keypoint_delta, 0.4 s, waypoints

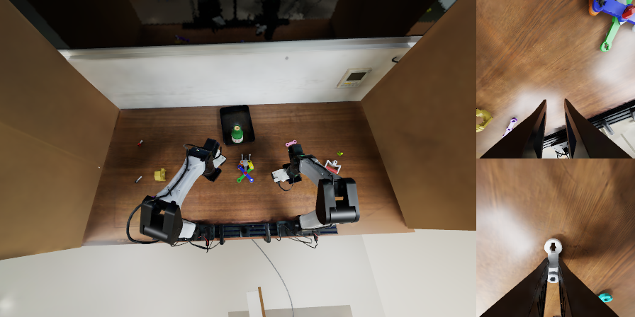R 260 890 236, 1 100 1, -26 0 96, 14. L -139 799 225, 0 100 0, 83 0 -55, 26. Camera 910, -1 93 37, 100 1 0

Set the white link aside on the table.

R502505501496499511504500485 L500500500504500497496500502
